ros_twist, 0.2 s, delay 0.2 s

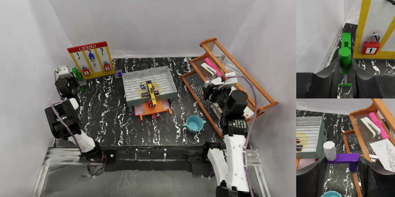R 269 -286 303, 97 18 -16, 18 -98 -1, 57. L 440 495 173, 95 28 -10, 29 -96 2, 18. Camera -192 2 962, 51 2 -86, 1 -100 -2

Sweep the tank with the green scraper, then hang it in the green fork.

right_twist: {linear: {x: 0.000, y: 0.000, z: 0.000}, angular: {x: 0.00, y: 0.00, z: 0.00}}
right_gripper: {position: 0.016}
left_twist: {linear: {x: 0.000, y: -0.003, z: -0.003}, angular: {x: 0.00, y: 0.00, z: 0.00}}
left_gripper: {position: 0.000}
